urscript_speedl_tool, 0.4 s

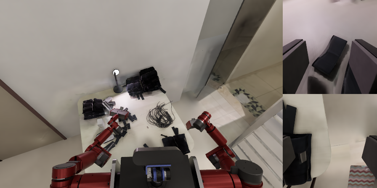R 389 1111 527, -4 98 17, 98 0 20, 77. L -204 1200 760, 26 59 77, 95 -1 -31, 44. Camera 1232, -2 78 62, 100 3 0

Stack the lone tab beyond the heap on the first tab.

speedl(in_tool([0.000, 0.000, 0.000, 0.00, 0.00, 0.00]), a=5) # right
rq_move(1) # right
speedl(in_tool([-0.024, -0.006, 0.017, -0.04, -0.01, 0.03]), a=5) # left
rq_move(118) # left
